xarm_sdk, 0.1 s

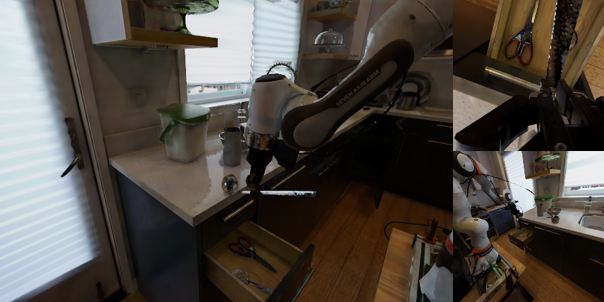R 505 155 56, 14 -13 -98, -28 95 -16, 14. Camera 173 661 417, 62 -69 -36, -74 -67 1
arm.set_servo_cartesian([504.6, 155.3, 55.9, -170.6, 5.6, -162.5])
arm.set_gripper_position(136)

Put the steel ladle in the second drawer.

arm.set_servo_cartesian([442.6, 151.5, -6.8, -173.3, 2.3, -146.7])
arm.set_gripper_position(4)
